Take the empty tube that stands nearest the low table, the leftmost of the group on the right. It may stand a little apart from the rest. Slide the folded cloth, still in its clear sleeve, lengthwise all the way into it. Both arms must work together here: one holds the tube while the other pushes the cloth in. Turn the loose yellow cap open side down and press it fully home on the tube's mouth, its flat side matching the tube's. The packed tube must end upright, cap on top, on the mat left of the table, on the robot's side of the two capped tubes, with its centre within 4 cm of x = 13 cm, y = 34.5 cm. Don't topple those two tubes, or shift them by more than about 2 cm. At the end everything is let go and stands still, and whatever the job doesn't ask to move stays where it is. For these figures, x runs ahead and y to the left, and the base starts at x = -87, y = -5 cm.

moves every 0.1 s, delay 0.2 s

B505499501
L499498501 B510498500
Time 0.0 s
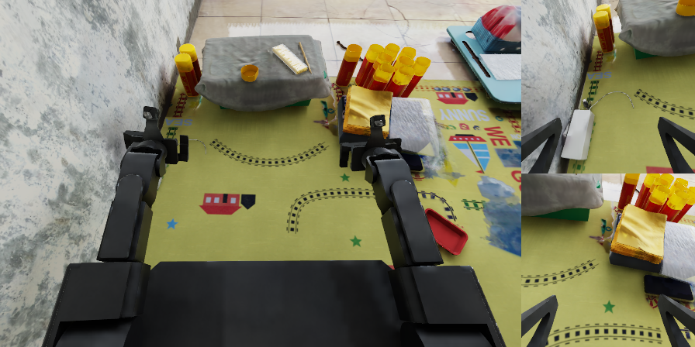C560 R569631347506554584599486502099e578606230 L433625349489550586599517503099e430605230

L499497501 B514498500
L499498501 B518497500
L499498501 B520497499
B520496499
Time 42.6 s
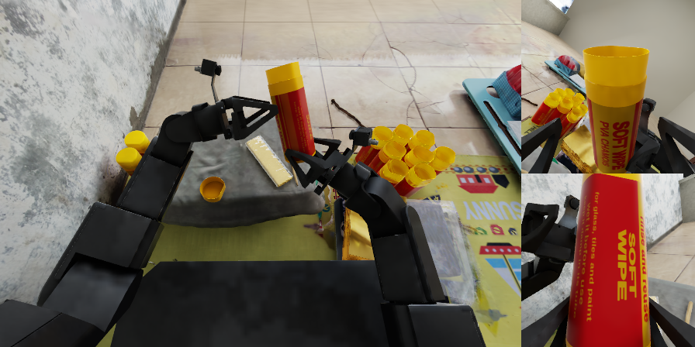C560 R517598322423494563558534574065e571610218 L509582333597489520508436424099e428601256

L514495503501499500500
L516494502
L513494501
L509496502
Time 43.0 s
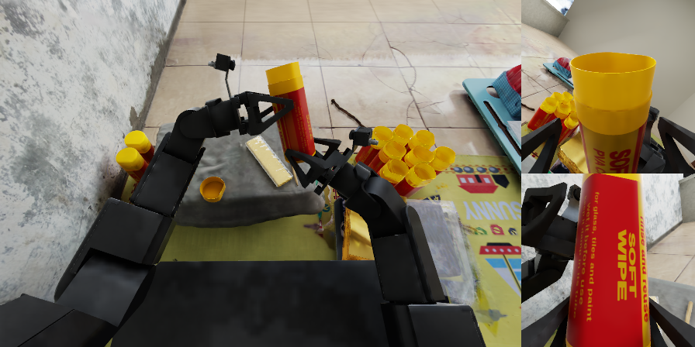C560 R517598322423494563558534574065e571610218 L514581334597488520508437423099e432601258

L507496503
L509496503
L509496503
L506498502
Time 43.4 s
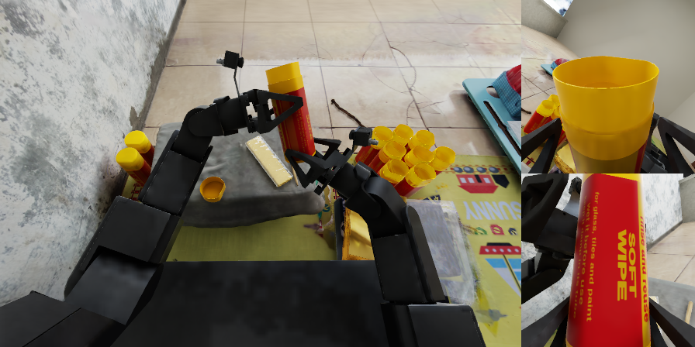C560 R517598322423494563558534574065e571610218 L517579334597488519507437422099e435602259

L505500502
L506500503
L506500502499500500460
L504499502499500500460
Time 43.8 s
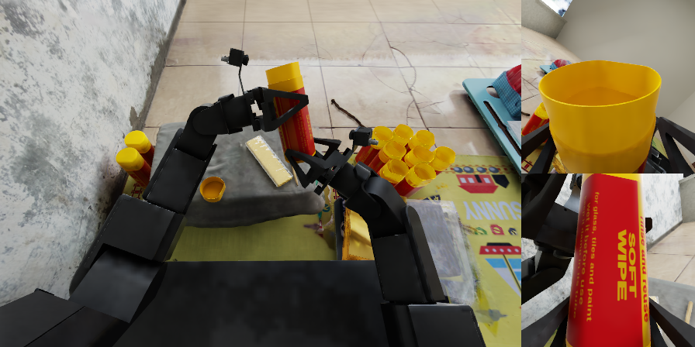C560 R517598322423494563558534574065e571610218 L519579334597488520508437422099e436602260

L501500502500500500460
L501499501501501500476
L501499501501500500478
L501499501500500500478
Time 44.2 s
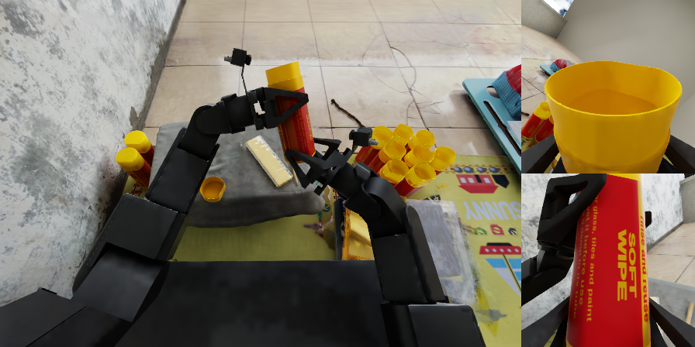C560 R517598321423494563558534574065e571610218 L520579335597487520507437423063e437602260

L501499500500500500478
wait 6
R500500500500500500522
R500500500500500500522
R500500500500500500518
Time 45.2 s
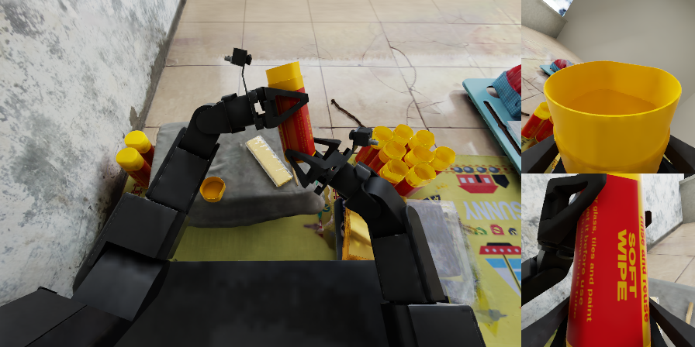C560 R517598321423494563558534574067e571610218 L520579335597487520507437423063e437602261

hold
L497501500
L497500501
L498501501
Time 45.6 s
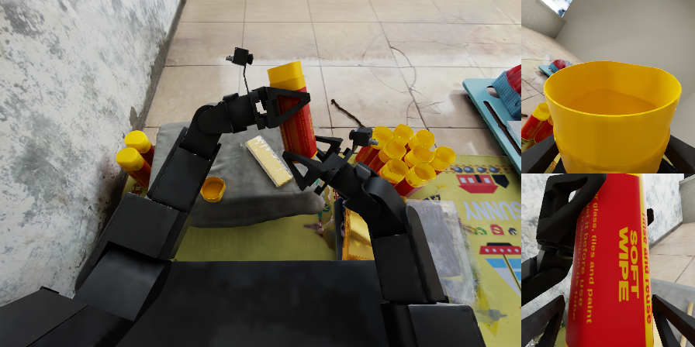C560 R517598321423494563558534574085e572610217 L520579335597487519507437423063e438602261

R503500497 L498500500
R506500495
R513500490
R520501485
R523508482498501496500 L499501501
R520510484497501494500 L498501501
R510512492496502491500 L495502502503499503490
R504517500495503487500 L492504503506498505490
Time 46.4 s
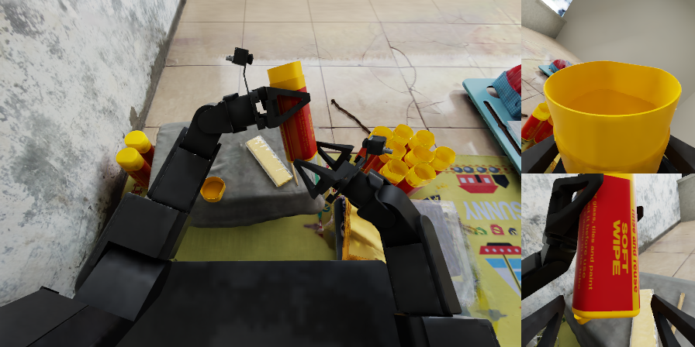C560 R524601316423499564560534573085e576609213 L521579335597487519507437422063e437602261

R495520505494503485496 L485506506509496508490
R489522509493503484500 L481507509511494510490
R483520511493502485495 L476506511512493510490
R480517512494502486500 L475505510514494511490
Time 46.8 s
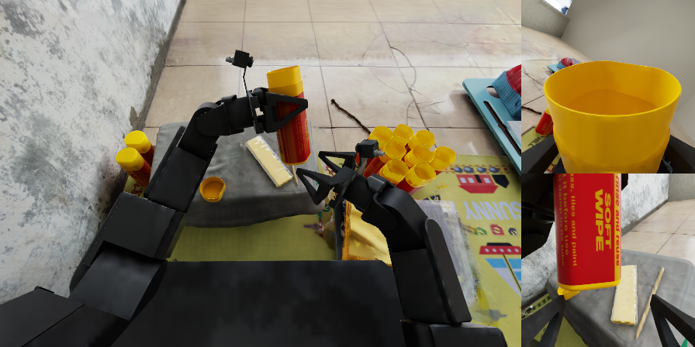C560 R524614318430527566572525565081e575609213 L517584336597497523519449416063e434601260

R482514516495503486495 L476504510515494511490
R482516515494503486500 L476503510515493511490
R481518514494503486500 L477503509514494511490
R481520515493503486500 L477503508514494511490
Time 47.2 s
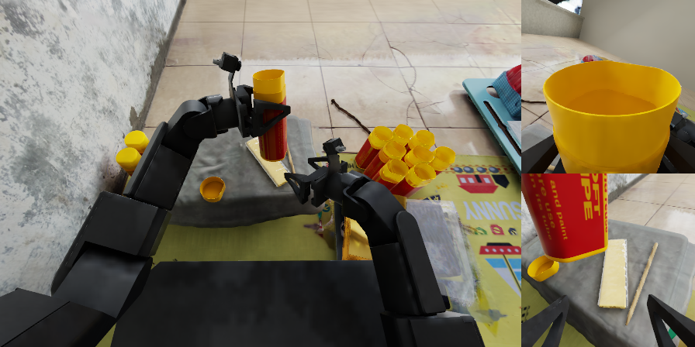C560 R520623322442547566579514560075e569610217 L510588340595508531532469411063e429600260

R482518513493502488500 L476505508514494512490
R483515512495501489500e492500523 L476503507514494511490
R487510509496501492495e500499519 L476504507515494511490
R490507506498499495495 L477505506514494511490
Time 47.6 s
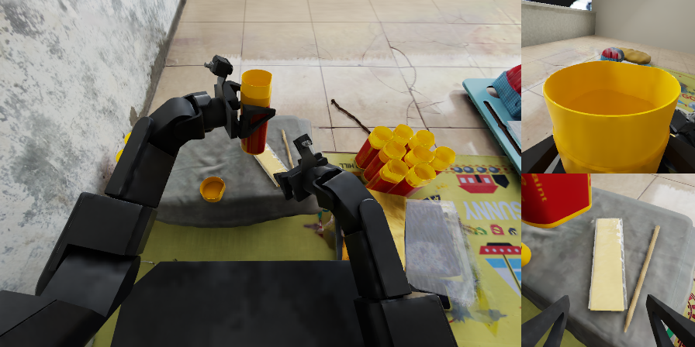C560 R514632327457565563584503554074e563611224 L500591344589518543544498410063e424599258

R496503504 L477507505513494511490
R499501502 L478506505514494511490
R499498502 L477506505514494511490
R500498502e509498506 L478506505513495511490
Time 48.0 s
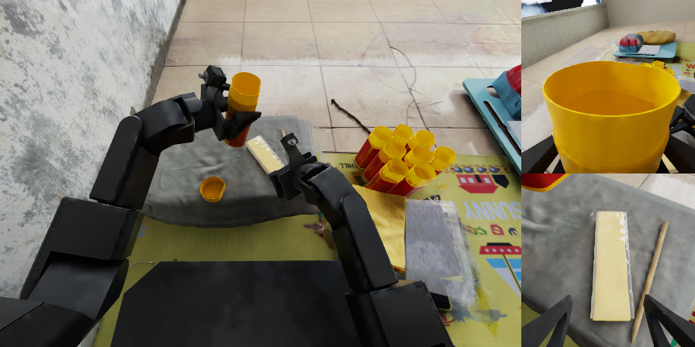C560 R512634328459567562584501555070e563611227 L493595347582522553549521415063e421598256

R500498503e510498507 L478507505513494512490
R501499502 L479507505514494512490
R503499502 L482508501513496511490
R502500501 L483510501512496512490
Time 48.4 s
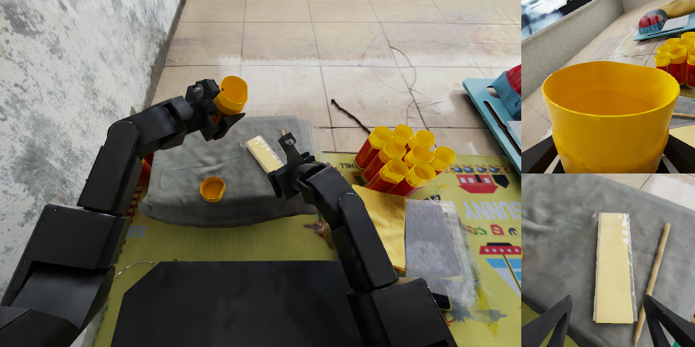C560 R511633328459567562583500555070e565611228 L484598352572523565551547428063e416597253

R502499501 L481510503513495512490
L482509502513496511490
Re510498505 L483511502512496512490
Re509498505 L482512503512495512490
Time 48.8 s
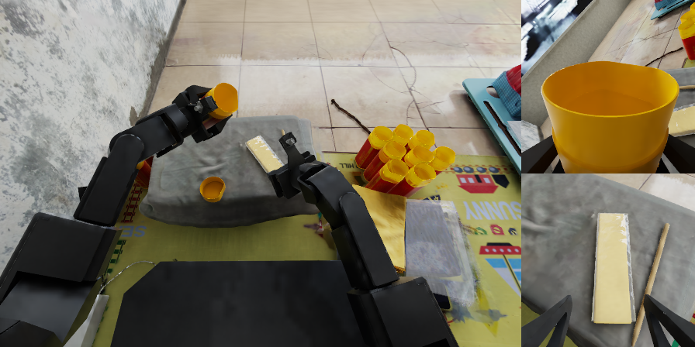C560 R512634328459567562584500555070e565611229 L476601354563520575546568443063e412597250

L482513503511495512490
R498500499 L480517503511495512490
R497499499 L478519504511494512490
R498500499 L478521504509493512490
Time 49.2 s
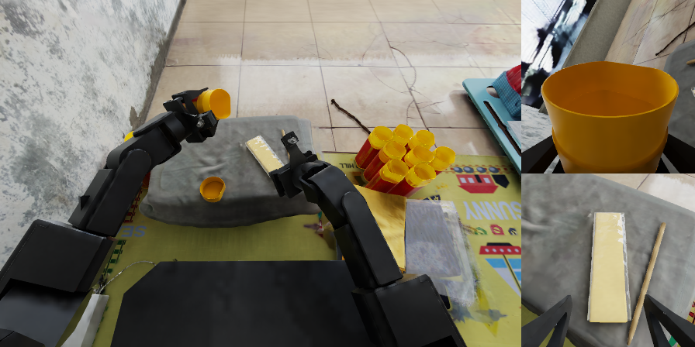C560 R513634329460567562584500555070e567611229 L469602357554512584536586464063e411596247

R498500499 L487517501504497507490
L488516501503498506490
L485512503506496508490
L485515503505496508490
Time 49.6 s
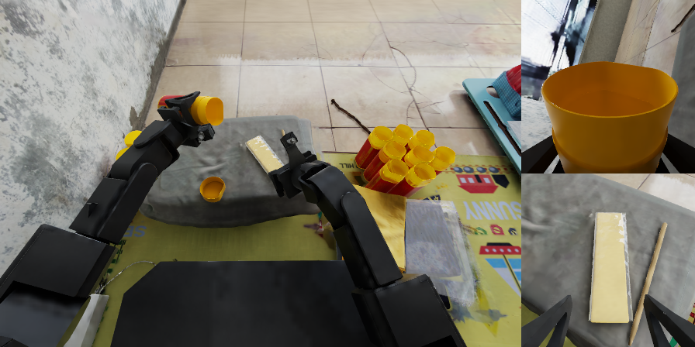C560 R512634328459567562584500555070e567611230 L464606359547507588527594479063e410596246

Re506498503 L490514500502498505490
Re506498503 L492513499501498504490
L492510500503498504490
R503499502 L492512500502498504490
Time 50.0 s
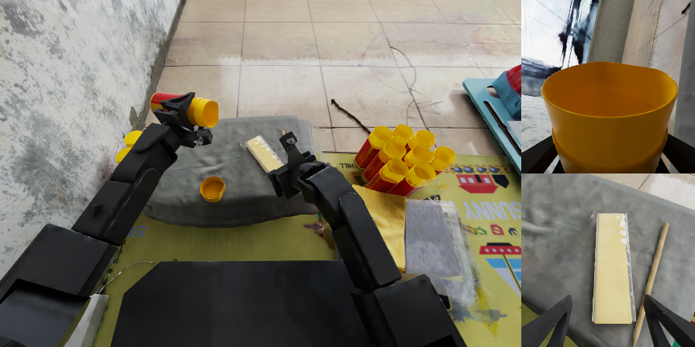C560 R511634328459567561583501555070e568611230 L459608360542503591519597488063e410596246

R502498502 L492513501502498505490
R502499501 L496510500501499503490
L497509500500499502490
L496507500502498503490
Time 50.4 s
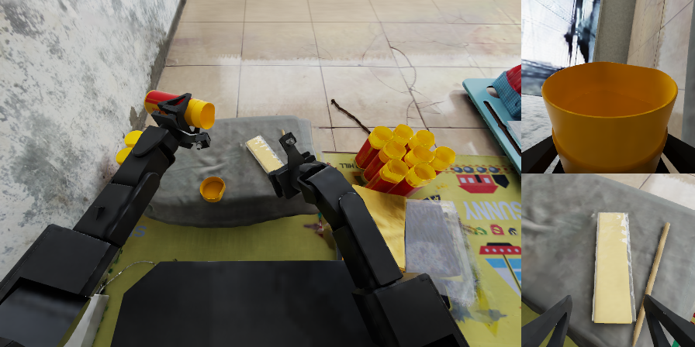C560 R512634328459567562583500555070e569611230 L457610361540501592515599492063e410597246

L497507500
L499508499
L501505499
L501504499
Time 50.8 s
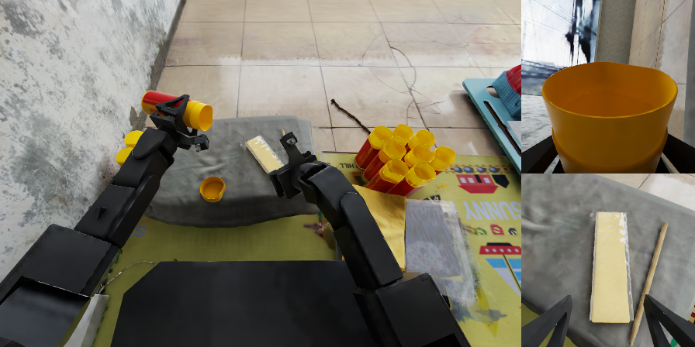C560 R512634328459567562584500555070e569610230 L455610361539500592512599495063e410597246

L501504499
L501503499
L502502499
hold
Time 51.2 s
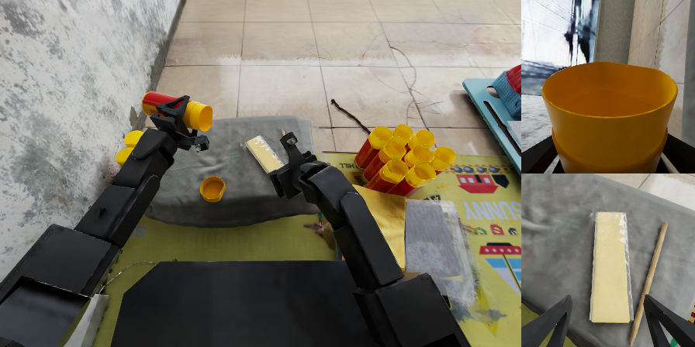C560 R512634328459567562584500555070e569610230 L455611361539500592512599495063e410597246

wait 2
R498501502499500499500
R497503503
R495508507498500499500
R493513509496500498500
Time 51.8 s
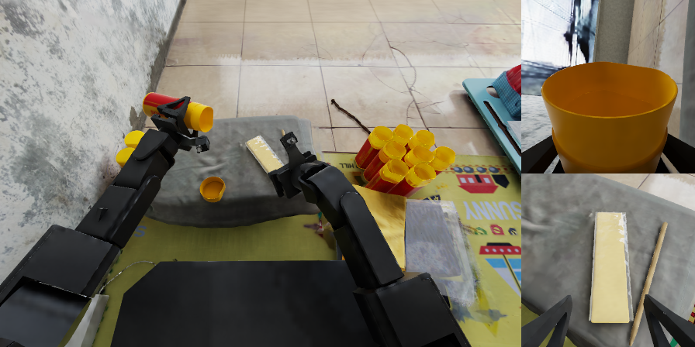C560 R512634329460568561584500555070e569610232 L456611361539500592512599495063e410597246

R492514508496500498494
R491511506497500499494
R489510503
R491508502
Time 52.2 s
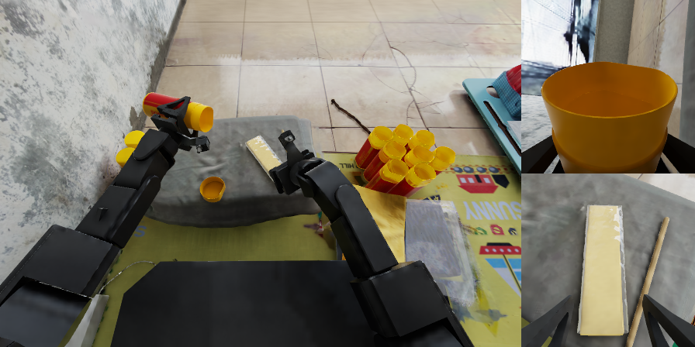C560 R512640332462572559584500554064e568610235 L456611361539500592512599495063e411597246

R492506501e499499507
R492505501e500499506
R493507500499498499500
R499506501
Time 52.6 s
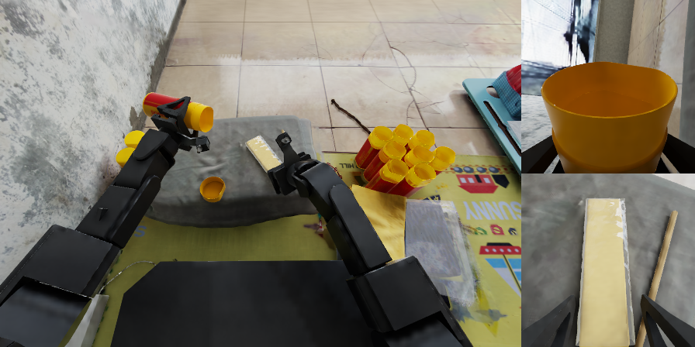C560 R510642332462572558584501554064e568610236 L456611361539500592512599495063e411597246

R499505500
R499504500
R498503500500500500460
R499502500500500500460
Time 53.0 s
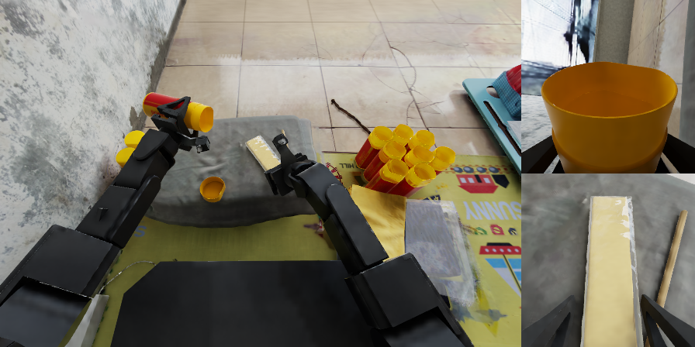C560 R510643333462572558584501555064e568610237 L456611361539500592512599495063e411597246

R499501500499500500471
R499501500499500500481
R499500500500500500481
R499500500500500500481
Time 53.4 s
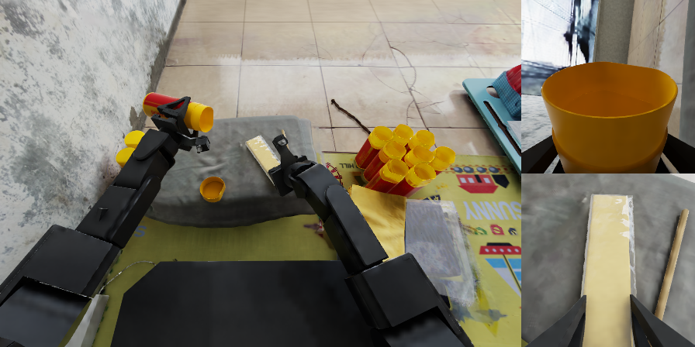C560 R510644333462572558584501554040e568610237 L456611361539500592512599495063e411597246

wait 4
R499497500
R500493499
R500484499502500501490
R499476499504500502490
R498465499505500503490
R498460499505499504490
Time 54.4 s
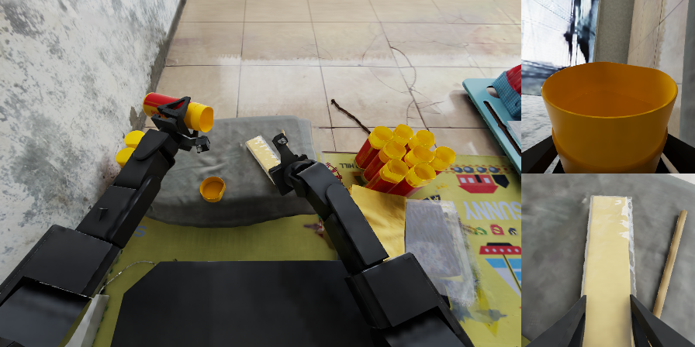C560 R510640333462572558584500555040e568610238 L456611361539500592512599495063e411597246

R498459499505497504490
R500462498505494503490
R502467498504490502490 L501500499
R505471499504487501490 L502500499
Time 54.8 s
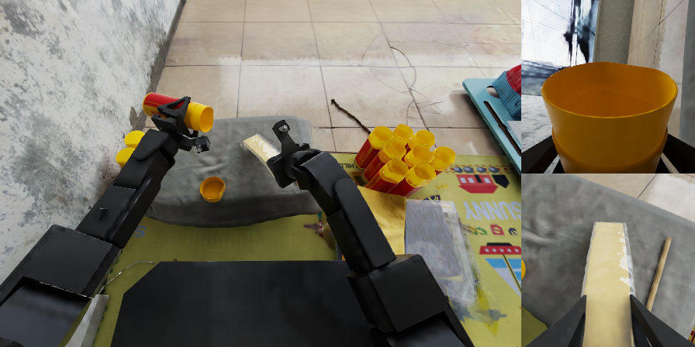C560 R507628332455568558581502559040e570609239 L456611361539500592512599495063e411597246

R505470503505485500490 L506501498
R504471503504484500490 L510502497
R503481503503491500490 L508501497
R503485503503492499490 L508500497
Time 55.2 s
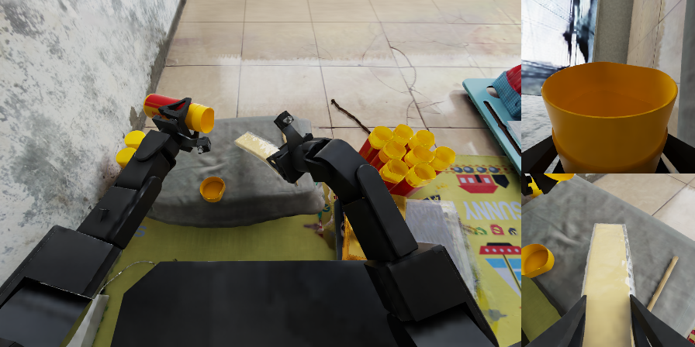C560 R507619330442566548565503576040e576607243 L457612361538501592511599494063e411597245

R499487496501489500490 L506499498
R503485501502490499490 L508499497500501499490
R503489502502494499490 L507499498
R501493500501495500490 L506498498
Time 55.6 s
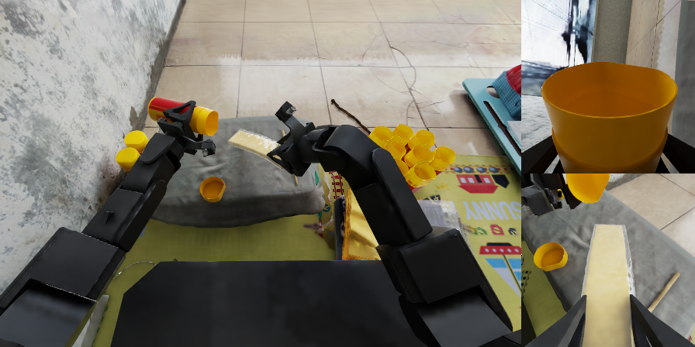C560 R507613330435564541555501584040e581604249 L459614360538502592512599493063e412598245

R499494497500494500490 L506497498
R502492500501494499490 L508498497
R502491501501494500490 L508497498
R502493501501495499490 L508496498
